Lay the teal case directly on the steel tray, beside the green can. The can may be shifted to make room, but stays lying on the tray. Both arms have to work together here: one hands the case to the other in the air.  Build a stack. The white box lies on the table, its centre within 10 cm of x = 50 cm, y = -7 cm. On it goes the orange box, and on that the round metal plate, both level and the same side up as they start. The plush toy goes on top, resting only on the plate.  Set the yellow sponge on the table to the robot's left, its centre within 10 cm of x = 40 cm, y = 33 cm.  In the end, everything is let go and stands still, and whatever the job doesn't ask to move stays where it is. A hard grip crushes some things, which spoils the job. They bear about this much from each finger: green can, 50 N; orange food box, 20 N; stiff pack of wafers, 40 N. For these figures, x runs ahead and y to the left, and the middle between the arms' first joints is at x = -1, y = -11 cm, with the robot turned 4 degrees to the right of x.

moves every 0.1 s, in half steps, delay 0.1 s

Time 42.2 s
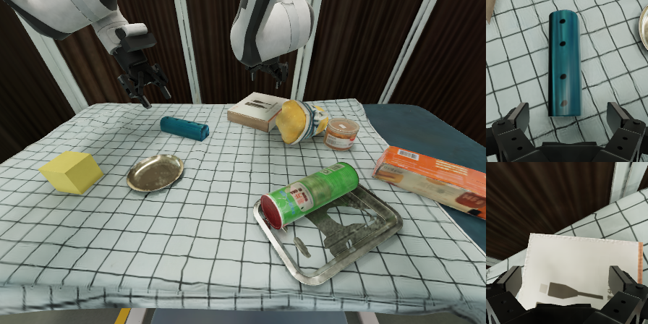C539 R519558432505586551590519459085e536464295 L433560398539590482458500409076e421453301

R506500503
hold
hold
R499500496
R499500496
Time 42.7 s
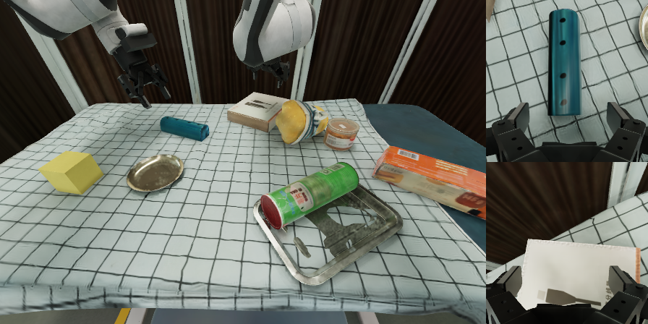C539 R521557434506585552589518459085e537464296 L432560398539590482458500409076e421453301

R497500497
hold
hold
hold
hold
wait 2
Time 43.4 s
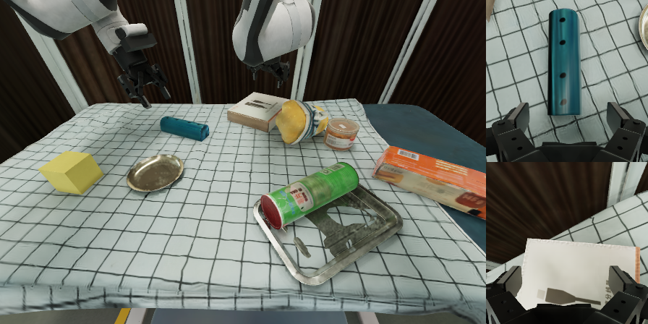C539 R521558433506586551589518459085e537465296 L432560398539590482458500409076e421453301

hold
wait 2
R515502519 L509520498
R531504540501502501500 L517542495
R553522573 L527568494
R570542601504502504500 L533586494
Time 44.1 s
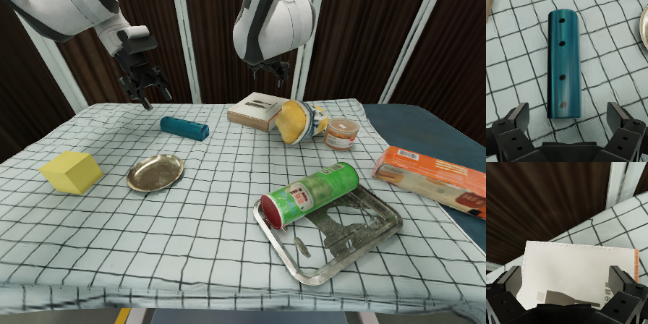C539 R522557435507586551589518457085e538467297 L434562398539590481458499409076e421454302

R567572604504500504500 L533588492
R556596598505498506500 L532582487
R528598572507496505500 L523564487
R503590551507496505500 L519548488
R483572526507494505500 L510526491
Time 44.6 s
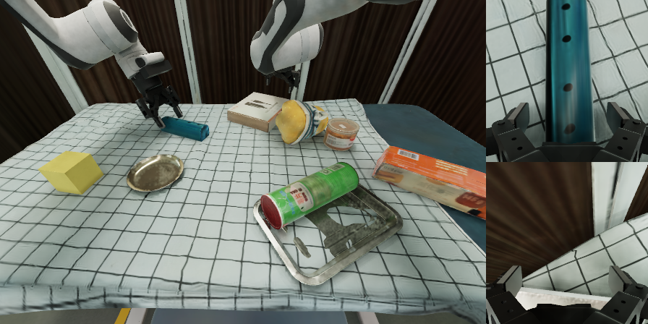C539 R535569448508586550587518455085e545486304 L440577397539590480457499410076e423460305

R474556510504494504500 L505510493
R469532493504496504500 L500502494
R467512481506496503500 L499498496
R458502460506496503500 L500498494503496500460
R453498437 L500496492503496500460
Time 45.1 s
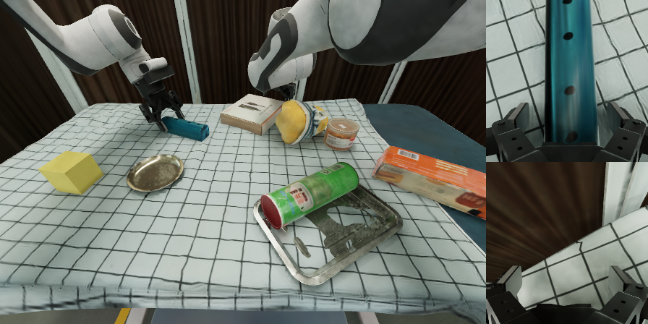C539 R531579448506585552588520457085e545495305 L440580397538590481458499409075e423461306

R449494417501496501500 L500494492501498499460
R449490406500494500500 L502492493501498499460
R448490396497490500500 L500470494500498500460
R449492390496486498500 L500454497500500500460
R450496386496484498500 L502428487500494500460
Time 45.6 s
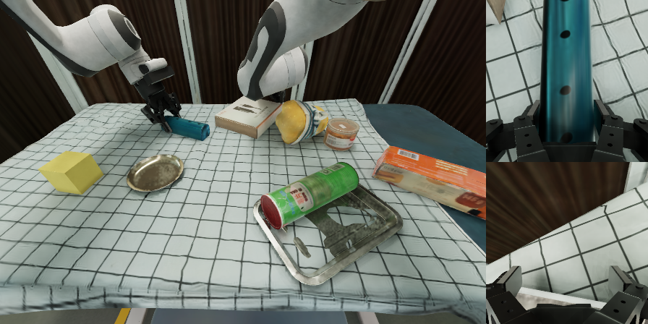C539 R519578438502584554590522462085e539483302 L441579396538591482459500409049e423459305

R449498384496482498500 L505408476500488500460
R450500380496480498500 L511402450497482500490
R451502377496480498500 L515402430497478500490
R448504372496480498500 L522410418499472501490
R448506369496480498500 L524420408500472503490
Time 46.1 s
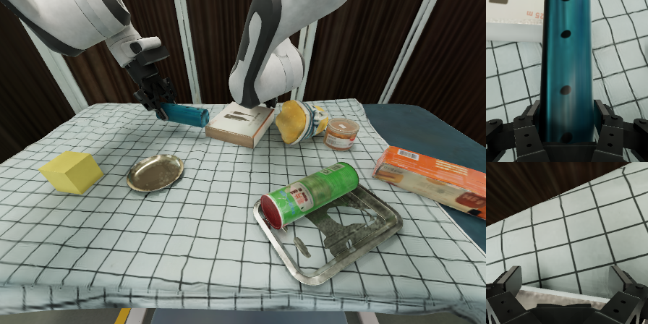C539 R509577424497584554593522472085e535470297 L442565391540591486466500406049e425447297

R457504366497484500500 L526432395500472503490
R467502368497490500500 L528438391499472501490
R483498386 L528442388500470500490
R495498402 L528446388500470500490
R505496428 L529448390501472501490
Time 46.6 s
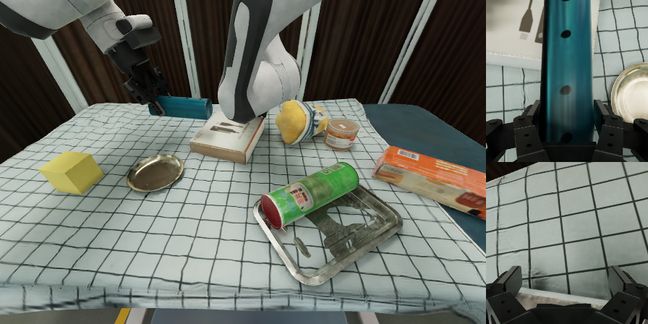C539 R499578407492585553595522479085e530461292 L447554374542591493484500401049e428431280

R512496451 L529450390501474501490
R516496467 L532454393501476501490
R517498477 L532458395503478500490
R518482487 L528466415503484500490
R520466495 L524474435503490500490
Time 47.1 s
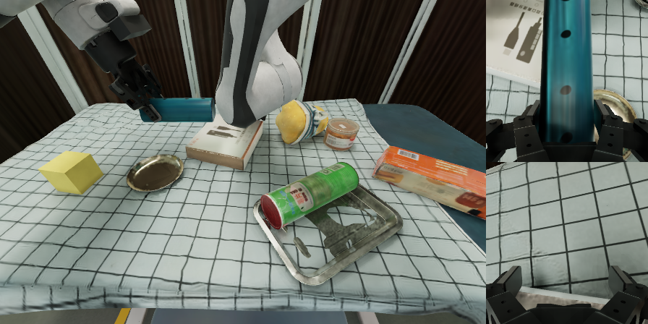C539 R498578402492585552595521479085e528457289 L451548354543590499499499400049e433420262

R517434490497508506500 L517478465
R512404484491516514500 L513482491
R506376454476534530491 L511484506
R501356426464548546491 L512486516
R493354401455560554494 L513488518
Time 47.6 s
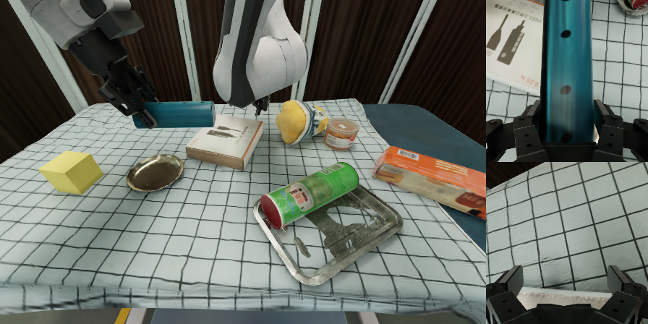C539 R499567401491587548591528468079e533449285 L452547346542591501503499400049e435417253

R490362385451564556500 L512488516
R485380373447566551500 L509490516
R479396367444568548500 L505492514
R477408364441570545500 L502496509
R474414364440572541500 L501500504
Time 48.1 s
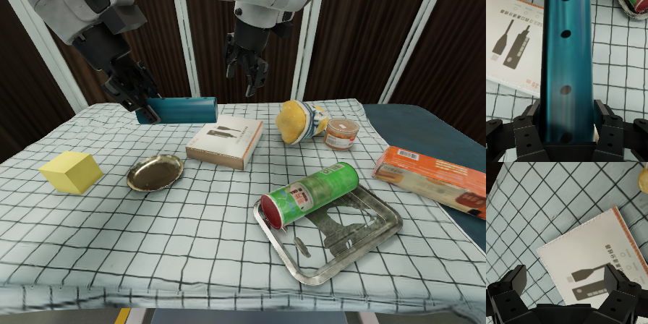C539 R495543383476593526557536426076e545432271 L454545348542591502503501400049e435417252

R467418360437572538500
R460422355436570534500 L500504500
R454436363446560527500 L501504499
R452452373454550520500 L501504499
R462472402471532513500 L500504500
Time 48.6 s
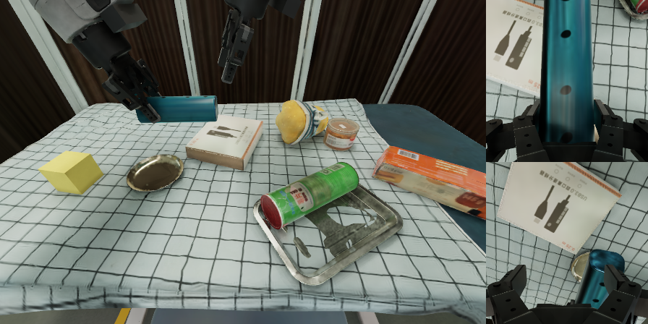C539 R487529360462592503514509401076e548423257 L454545348542591502503501400049e435417252

R469488428483520508500
R482496457493510504500
R491498476496506504500
R496498487498504504500
R499496493
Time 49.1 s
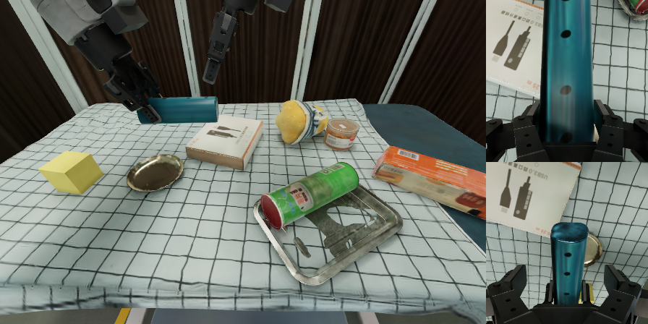C539 R482527350459591498504500400076e549420251 L454545348543590501503500400049e435418253

R499494496
R499494496
R500494497
R500496497
hold
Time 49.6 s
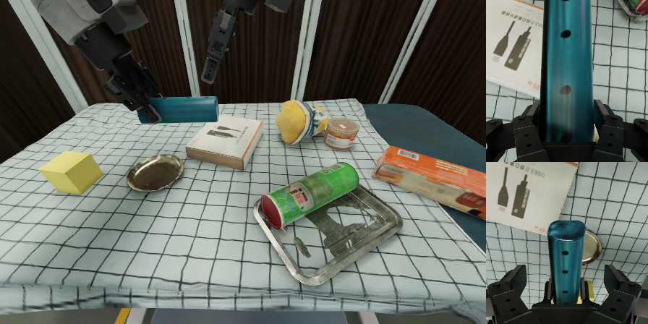C539 R482527349458591498502499400076e549420251 L454545348543590501503500400049e435418253

hold
hold
hold
R501502504
hold
hold
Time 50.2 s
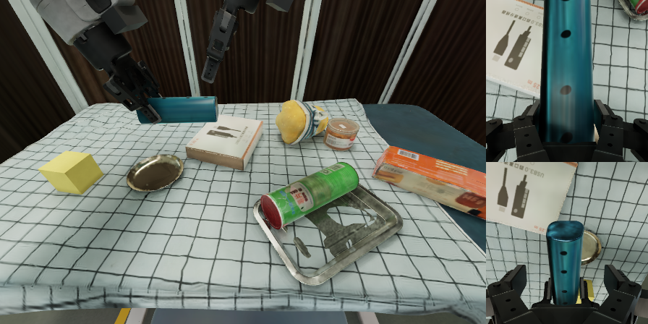C539 R482527349458591499502499400076e549420250 L454545348543590501503500400049e435418253

hold
hold
hold
R489520499
R480540502
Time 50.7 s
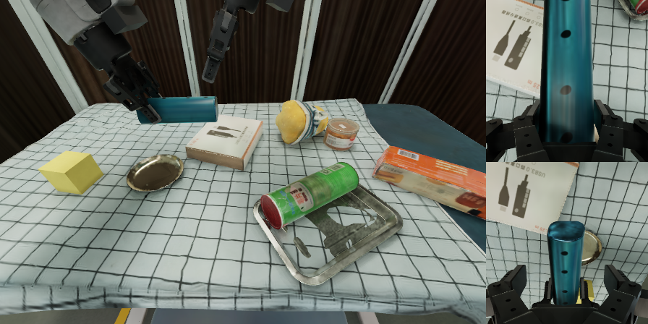C539 R482527349458591499503500400076e549420250 L454545348543590501503500400049e435418253

R470564500
R462580502
R460582504
R460578504
R466564507
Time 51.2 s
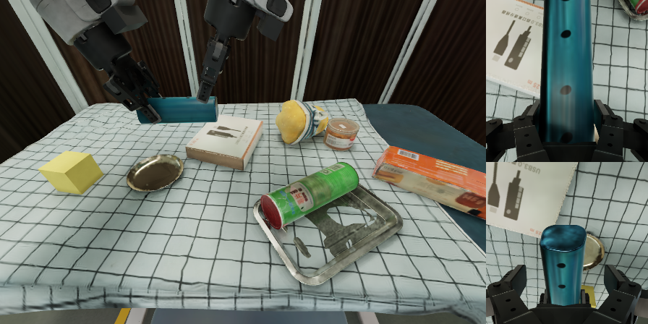C539 R478537348458591499502500400076e547422255 L454545348543590501503500400049e435418253

R470550508
R477530510
R483516510
R484506512
R487502512
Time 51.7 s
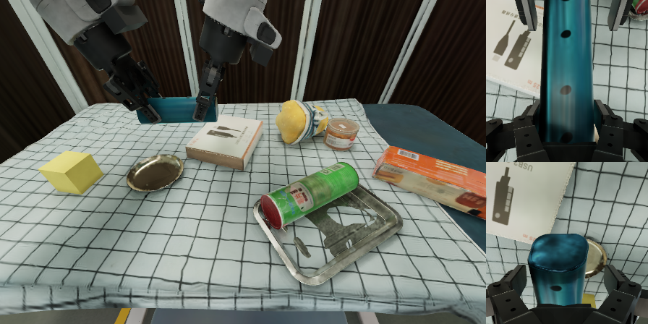C539 R476545347458591499502500400076e545425260 L454545348543590501503500400049e435418253

R485500511500502500460
R485500511500502500460
R487502509500502500460
R491504508499502501460
R498504507497502500460 L500500497500500500530
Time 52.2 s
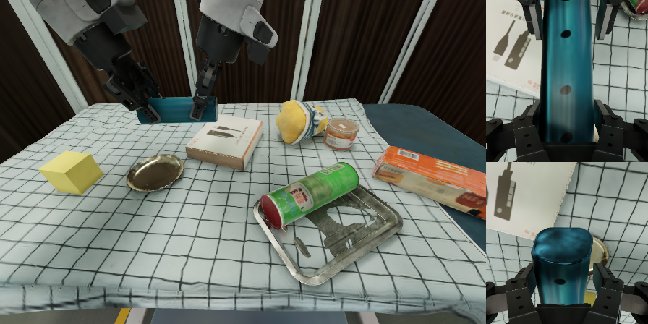C539 R474544348458591499503501400052e544425260 L454545348543590501503500400049e435418253

R501504504497502500460 L501498499500500500530
R504504504497502500460 L504498499500500500530
R504502502499502499460 L504498499500500500523
R501496499 L493478498500500500514
R499492496 L483458499500500500506
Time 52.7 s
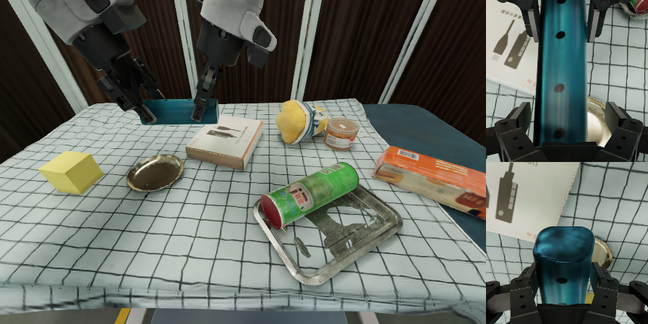C539 R474546349458591499501500400048e544426262 L453545348543590501503500400076e435417253

R518492484500496500490 L473426511499506499500
R541492471500494500490 L463402525496512496500
R588496445501488499490 L489418575492532485460
R630496420501480499490 L518446618488550475460
R660498400501474499490 L549490655486564464460
